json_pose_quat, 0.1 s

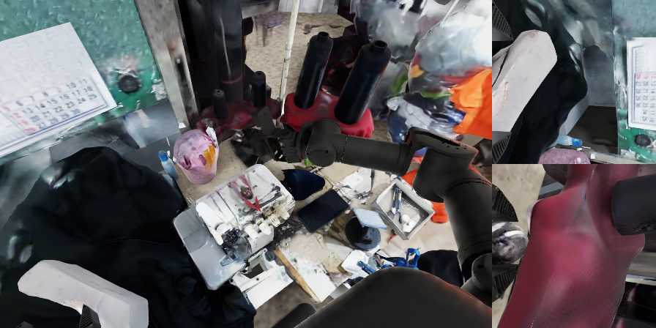R 641 -217 39, 81 29 -51, 33 -94 0, 48. L 365 327 190, 92 -27 -29, -28 -96 -1, 94. Camera 165 53 699, 47 -30 -83, -53 -85 0
{"right": {"position": [0.641, -0.217, 0.039], "rotation": [0.084, -0.856, -0.146, -0.488], "gripper": 0.048}, "left": {"position": [0.365, 0.327, 0.190], "rotation": [0.082, 0.793, -0.119, 0.591], "gripper": 0.094}}

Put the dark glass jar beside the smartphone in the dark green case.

{"right": {"position": [0.639, -0.217, 0.042], "rotation": [0.085, -0.855, -0.147, -0.490], "gripper": 0.041}}
